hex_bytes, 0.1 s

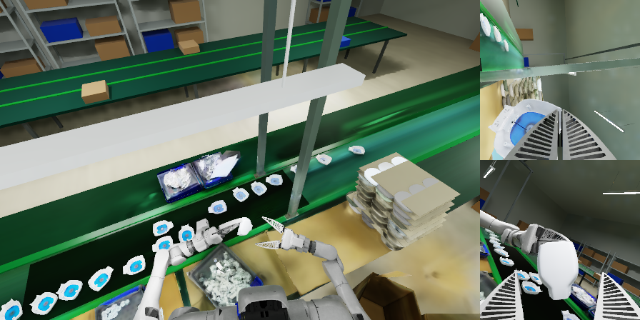R 80 1059 531, -95 -11 28, 30 -45 84, 119. L -23 1004 554, 90 -24 36, -20 -97 -15, 3. Camera 1300, -1 72 70, 100 2 0

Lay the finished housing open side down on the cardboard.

80F80080B82D81B7E501C7F480E8137E38187D3FFF
